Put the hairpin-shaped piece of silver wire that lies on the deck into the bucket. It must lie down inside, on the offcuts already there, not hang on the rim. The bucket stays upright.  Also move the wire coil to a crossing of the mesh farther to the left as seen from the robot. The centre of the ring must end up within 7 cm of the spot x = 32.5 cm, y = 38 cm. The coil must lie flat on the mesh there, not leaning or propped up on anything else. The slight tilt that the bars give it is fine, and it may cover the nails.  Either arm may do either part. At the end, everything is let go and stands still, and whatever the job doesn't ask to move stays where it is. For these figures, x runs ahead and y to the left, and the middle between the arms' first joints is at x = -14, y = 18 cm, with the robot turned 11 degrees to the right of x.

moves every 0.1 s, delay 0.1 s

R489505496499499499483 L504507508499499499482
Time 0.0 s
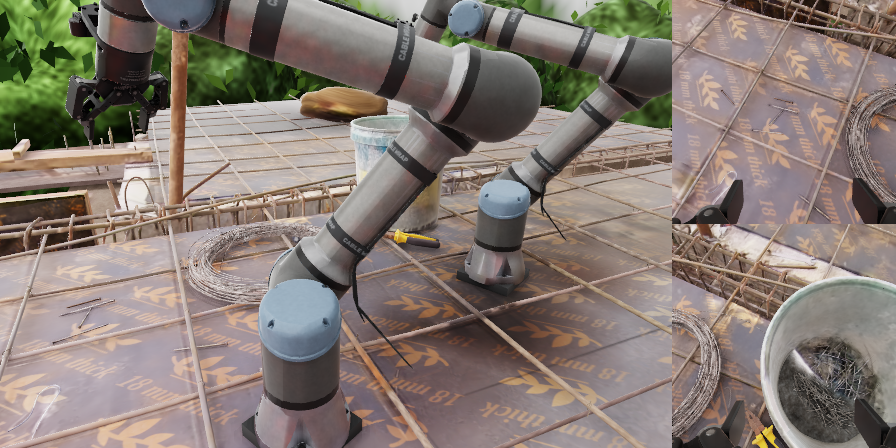C522 R542545594465588533567499574088 L407542443463587532567501574088

R478511493498499497483 L508514515498499497482
R455521485495497494483 L516529531496497494482
R436530479494496492490 L523542545494496492490
R420538473492495490500 L529554557493495489500
R409543469491494489500 L534562566491494488500
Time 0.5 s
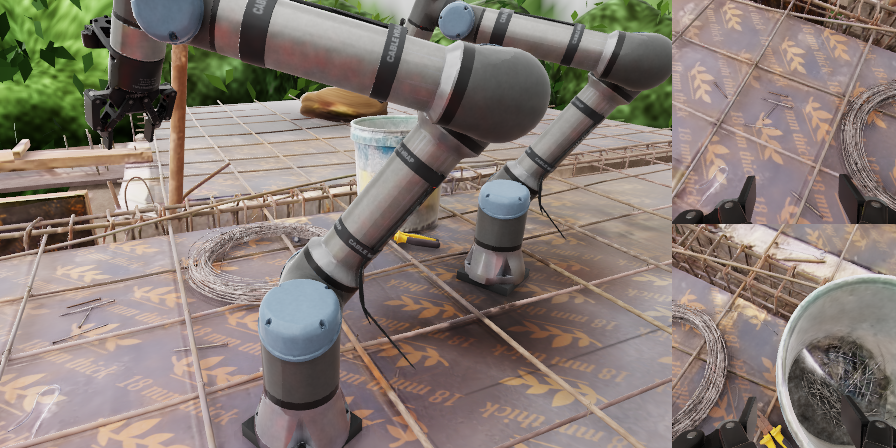C522 R533549591468590529565498576071 L410548449466590529566500576070

R404550467490494488500 L536569569491494487500
R403556467490493487500 L537574570490494487500
R407566468489493486500 L536579567490494487500
R412574469489493486500 L535583565489493486500
R422584473489493487500 L533588560489493487500
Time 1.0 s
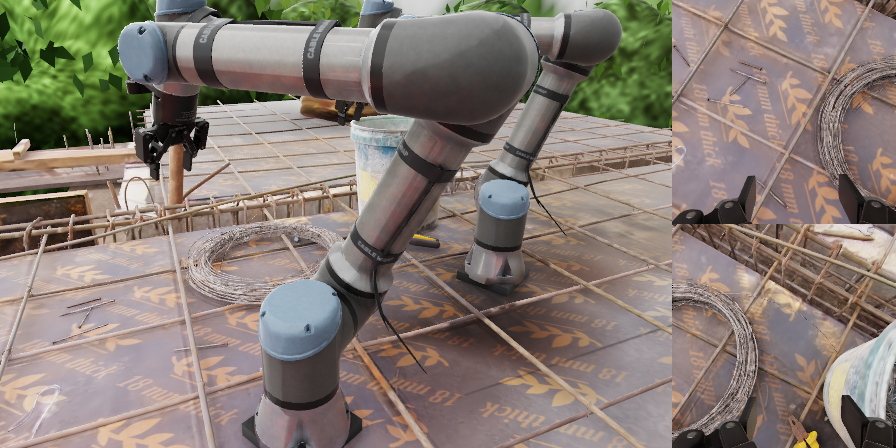C522 R506565582479596518560498580071 L420568469478596519561499579070

R431592475490494488500 L531591555490493487500
R443600480491494489500 L528596549490494487500
R453607483491495489500 L526599544491494488500
R466610487492495490500 L522598537491495488500
R476610490492495490500 L519597531492495489500
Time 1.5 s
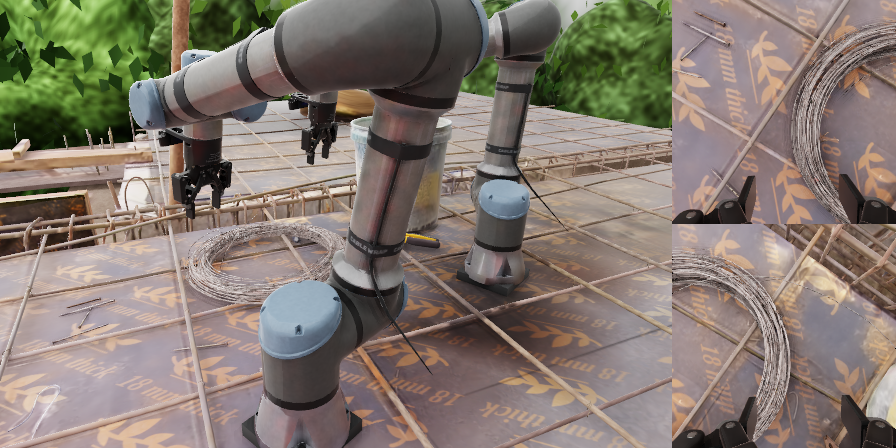C522 R485592575491599507554499584071 L428596486490599507555499584070

R484594493494496492500 L514582523493496491500
R490579495495497494500 L511568516495496493500
R495554498497498496500 L507546510497498495500
R497534499498499497500 L505529506498498497500
R499518499 L503516503
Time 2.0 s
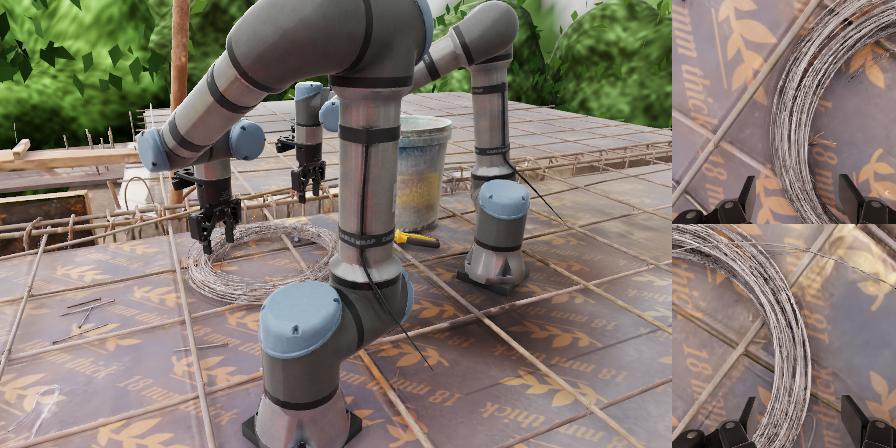C522 R480618573498600500551501586071 L432619492499600501551500586070

R499509500 L502508502
R500504500 L501504501
R500502500 L501502500
hold
hold
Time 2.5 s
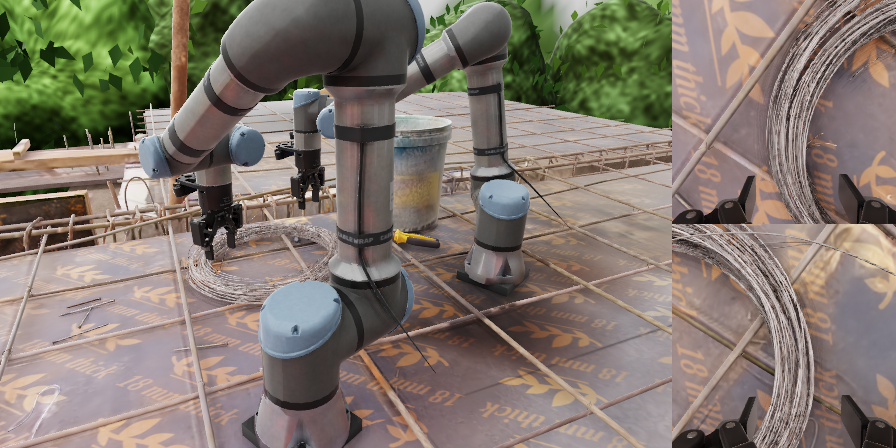C522 R480622572500600500551500586071 L433622493500600500551500586070

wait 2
R498509500 L498509501
R497518500 L496518501
R496532500 L495532502
R496545500 L494544502
R497551500 L495550501
R498554500 L496553500
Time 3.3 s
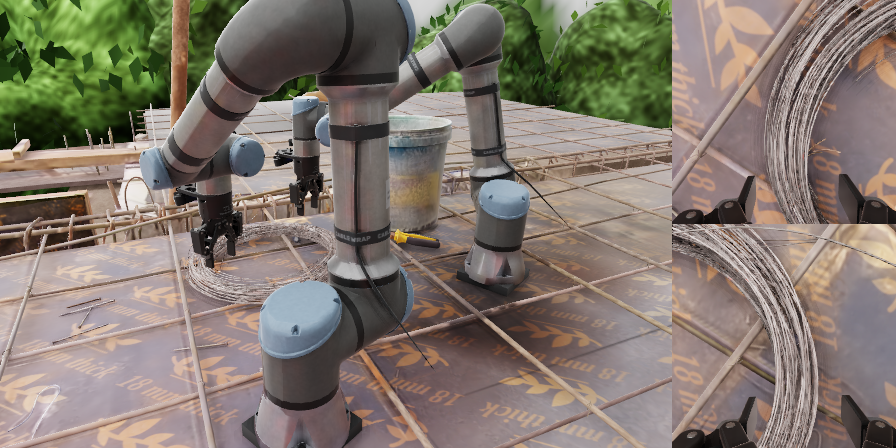C522 R479628573499600500551501586071 L432628493500600500551500586070

R500549499 L497548500
R501543499 L498542499
R501536499 L499535499
R501531499 L499531499
R501522499 L499522499
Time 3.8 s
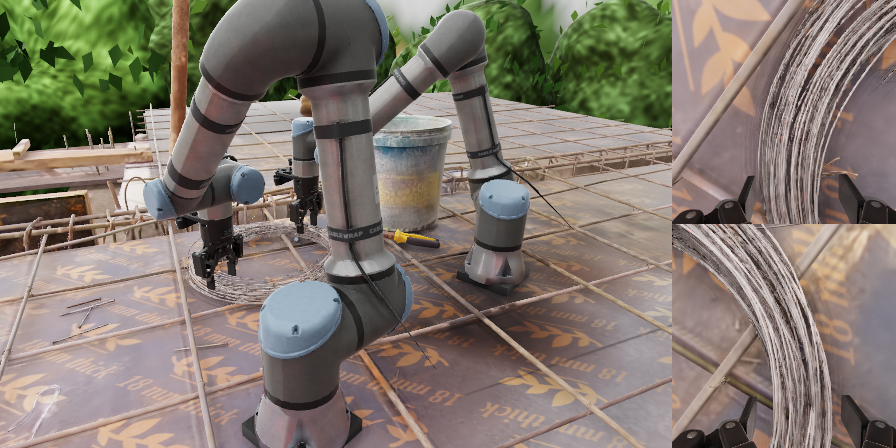C522 R478642573499600500551501586071 L432642493500600500551500586070

R501515499 L499514500
R501509499 L499508500
R501505499 L499504500
R501502499 L499502500
hold
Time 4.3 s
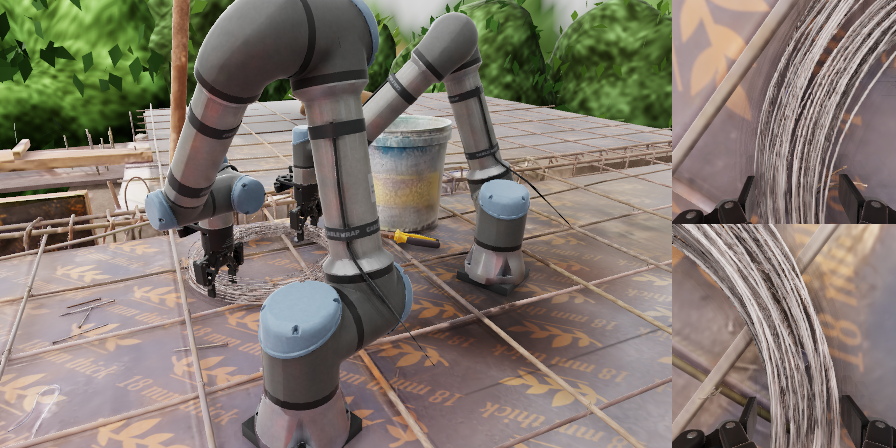C522 R479647573499600500551501586071 L432646493500600500551500586070

hold
R500499500500500500460 L499500499500501500460
R500498500500500500460 L499500500500501500460
R500498500500500500460 L500499500500501500460
hold
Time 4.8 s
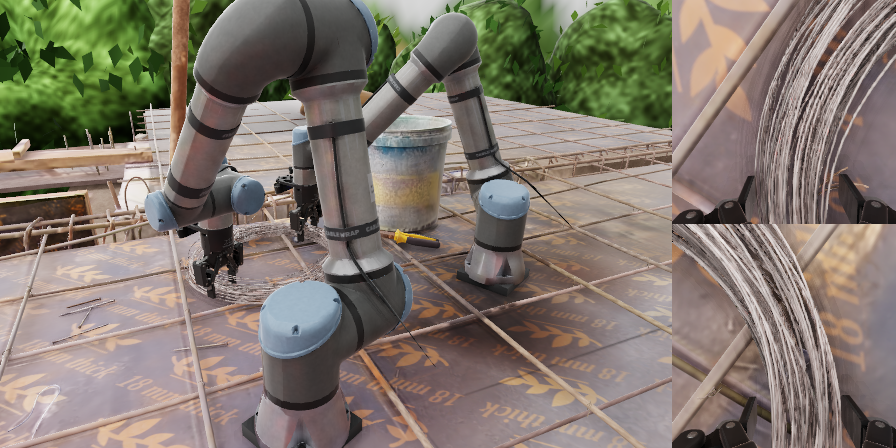C522 R479647572500600500551500586063 L431647493500600500551500586062

R500498500500500501460 L500499500500501500460
R499499501500500501460 L500499500500500500461
R499499500500500501460 L501500500500500500463
R499499501500500501460 L501500500500500500463
R498499501 L501500500500500500463
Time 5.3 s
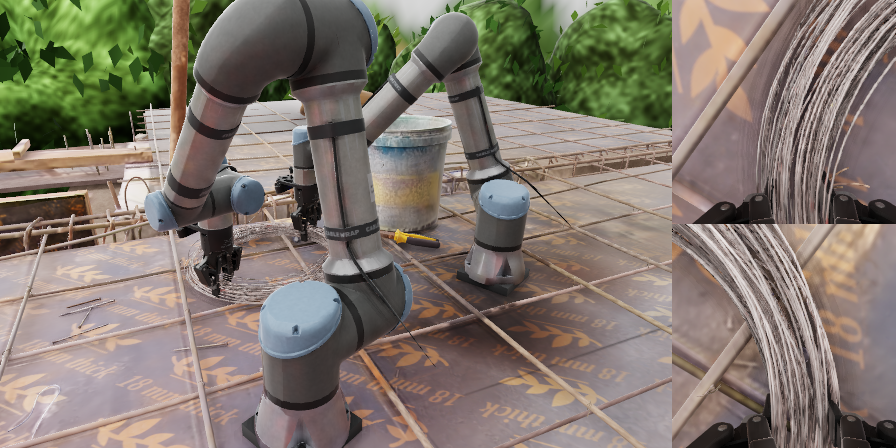C522 R479647572500600500551500586043 L431647493500600500551500586038

hold
hold
R499490500 L500490500
R499481500 L500481500
R498469497 L499469497
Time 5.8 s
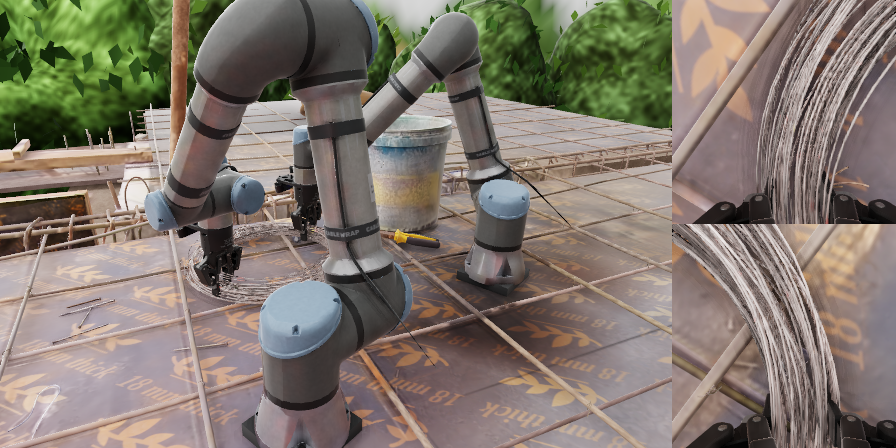C522 R479646572499600500551501586043 L431646493500600500551500586038

R496459494 L496459495
R489460481 L488460482
R481464467 L480464469
R472475452 L471475453
R466484439 L464484441
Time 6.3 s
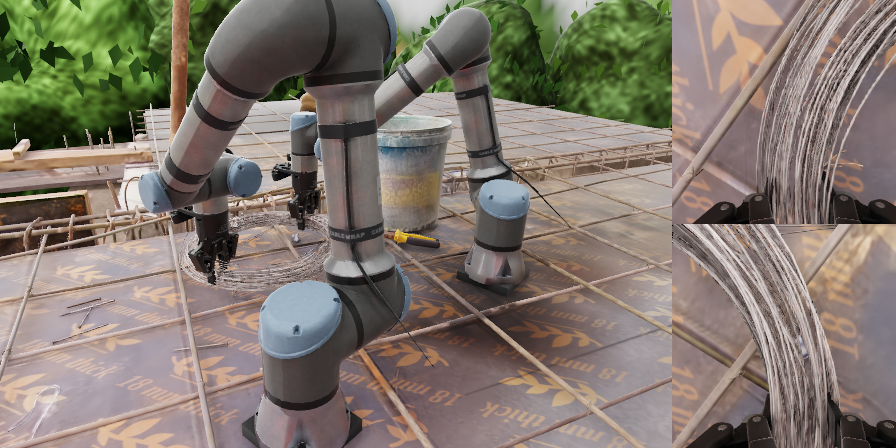C522 R477636569499600500551501586043 L429636489500600500551500586038

R462492431 L460492432
R459496426 L458496428
R458499424 L457499425
R457501423 L457500424
R457501422 L456500423
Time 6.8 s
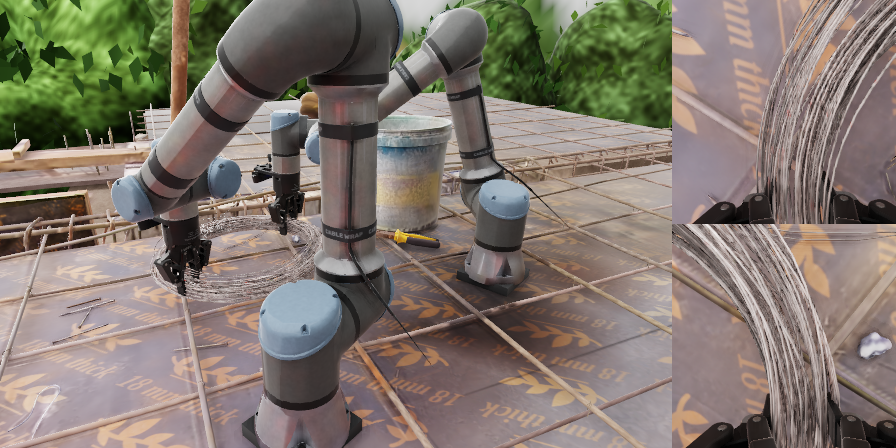C522 R465633549498600500551501586043 L418633470500600500551500586038

R457501422 L456500423
R457501422 L456500423
R457501422 L456500423
R460504426 L459503428
R463506431 L462505432
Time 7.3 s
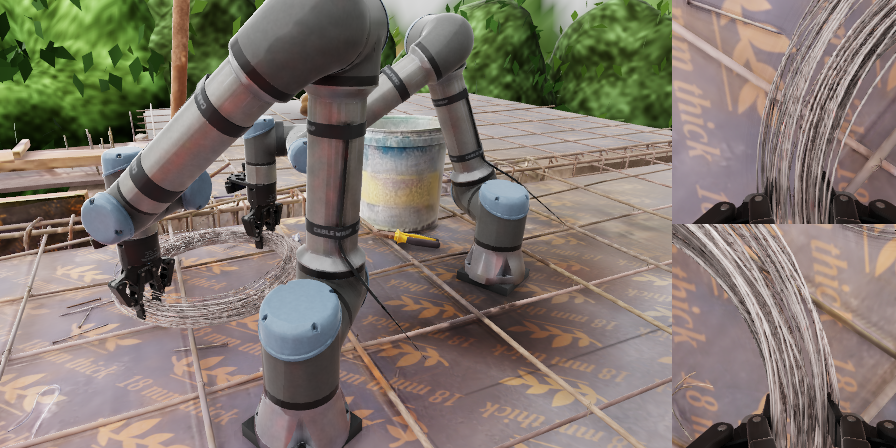C522 R452633527499600500551501586043 L404633447500600500551500586038

R471516445 L470515447
R478525458 L478524460
R487531473 L486529474
R492533483 L492531485
R496530491 L496529492
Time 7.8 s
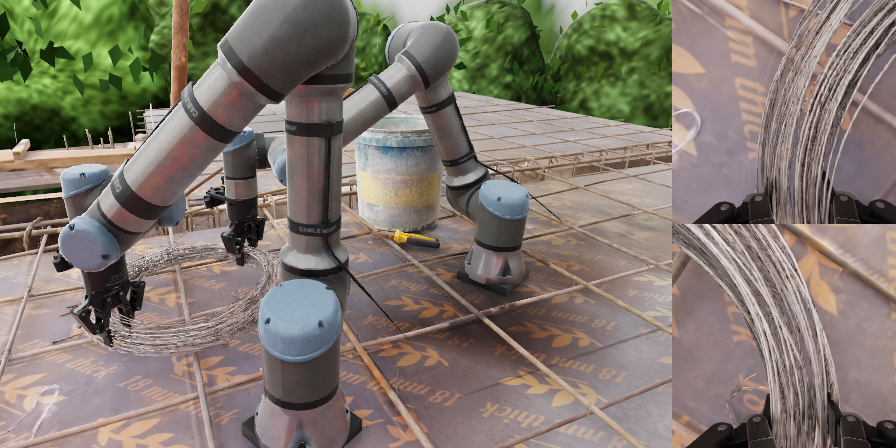C522 R444637512499600500551501586043 L396637432500600500551500586038

R498527495 L498526496
R500520497 L499519498
R500514497 L500513499
R501509498 L500508499
R501505498 L500504499
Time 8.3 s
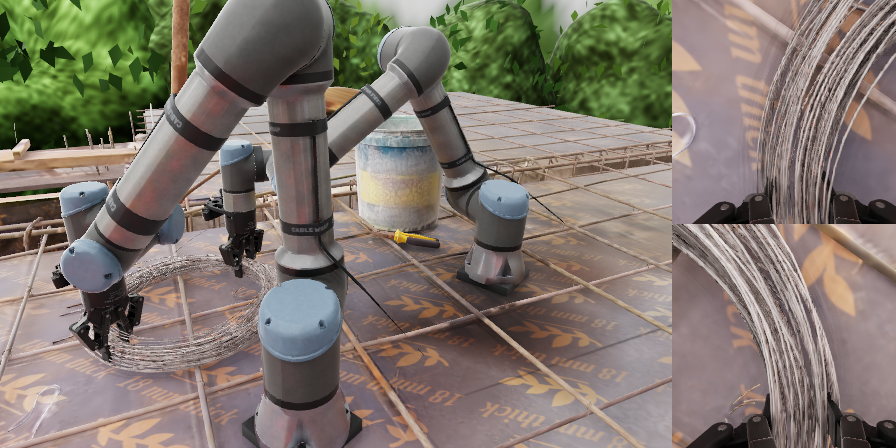C522 R442644510499600500551501586043 L395644431500600500551500586038

R501504498 L501503499
R501504498 L501502500
R502504498
R502503498
R502503498
R502503498
R502503498
R502503498
R502503498
R502503498
R502503498
R502502498500500499528 L501501500500500499533
R501502498500500499528 L501500500500500499533
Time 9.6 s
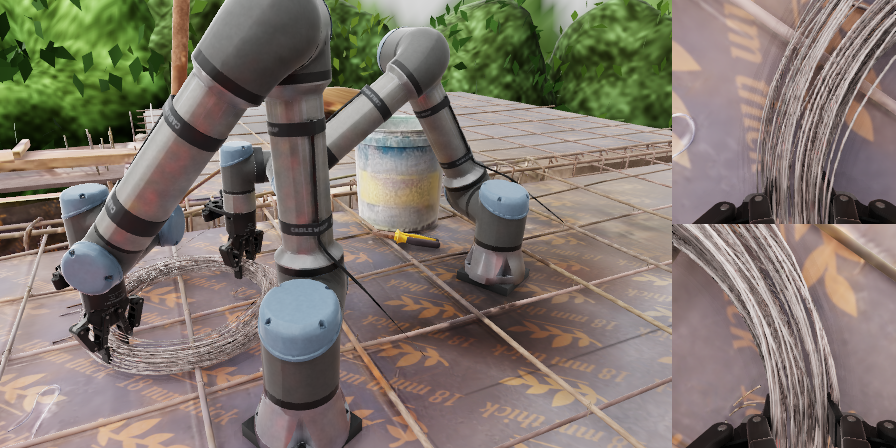C522 R442644510498600500551501586043 L395644431500600500551500586038

R502500498500500499528 L501499500500500499533
R502499498500500499528 L501497500500500499533
R502487499500500499522 L499484499500500500526
R503476500501500499507 L498472499500500501509
R502452503 L498448499
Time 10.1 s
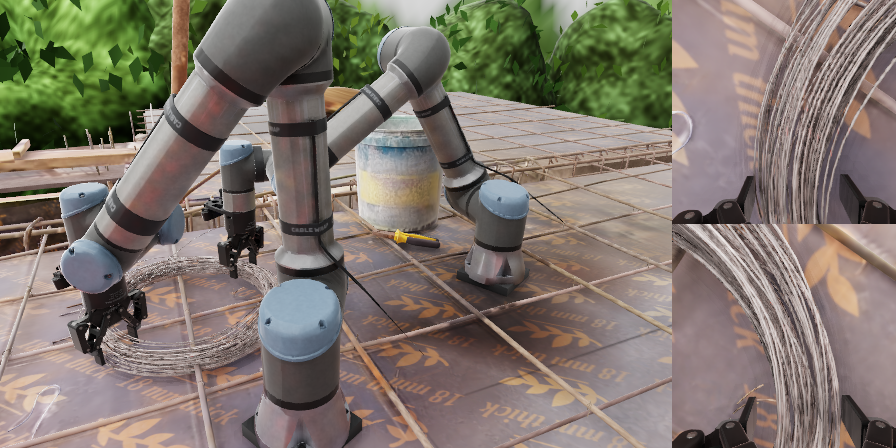C522 R442643510498600499551502586071 L396643431501600500551500586071

R502433505 L498428498
R501418520 L500410496
R500410533 L502397493
R498421550500508499460 L505394489
R497435561500516498460 L508394485
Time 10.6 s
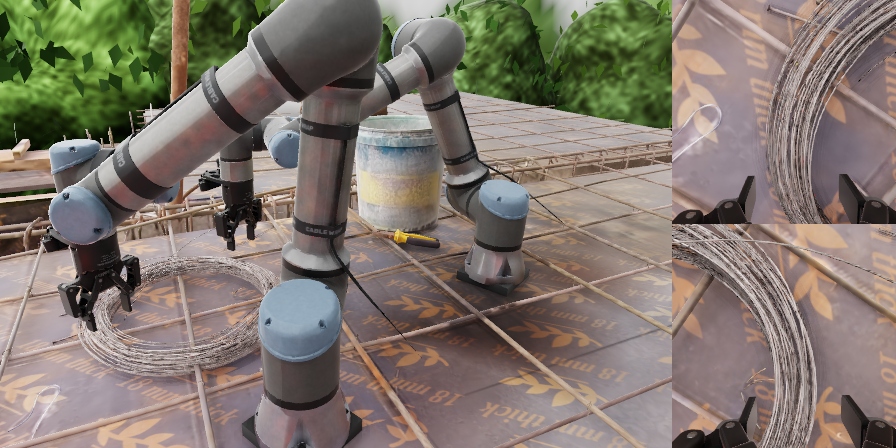C522 R441623513498600499551502586071 L396622431500600500552500586070

R497455565500530498460 L508409485
R497470566500541498490 L508424486
R497483569500550498468 L506448490
R496491571500555499482 L503468493
R496498574500558499494 L501483496
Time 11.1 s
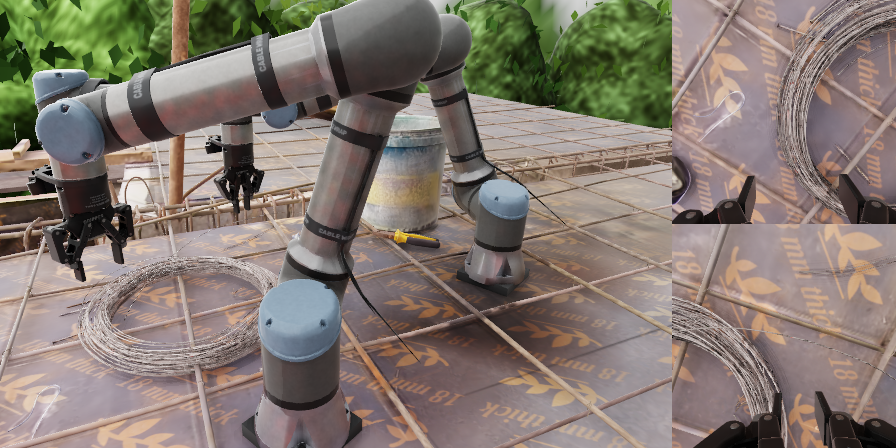C522 R439608532498600500575502566030 L398597427500600500552500586070

R496503575500559498494 L500491497
R496509574500560498500 L499496498
R496515571500560498500 L499497498
R496528571500559498500 L498498499
R496539570500557498500
